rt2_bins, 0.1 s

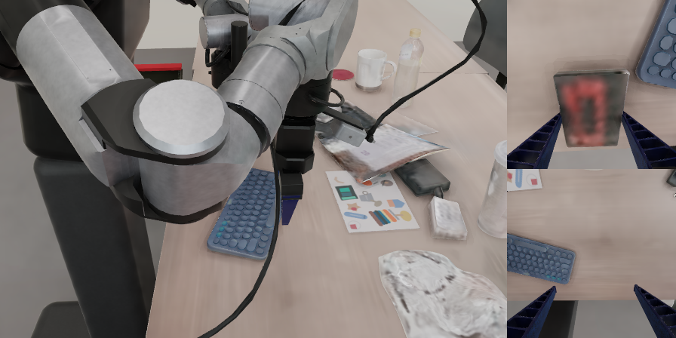R 296 -202 197, 0 0 -100, 0 -100 0, 103. L 206 210 42, 0 0 -100, -5 -100 0, 78. Camera 233 -767 647, 2 82 -57, 100 -4 -1

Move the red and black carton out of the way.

0 128 128 128 128 128 128 0 127 130 123 129 129 129 100
